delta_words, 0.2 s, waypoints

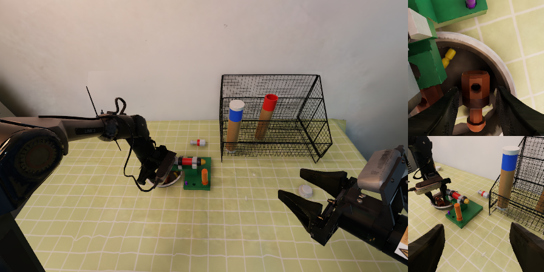R 171 310 159, -59 36 72, 79 4 62, 69. L -158 519 306, 16 98 -7, -32 -2 -95, 37. Camera 548, -2 73 69, 100 2 0

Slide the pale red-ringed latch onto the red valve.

R right 0 open 1 L left 10 up 45 away 16 tipaway 2 ccw 1 tipleft 1 open 5
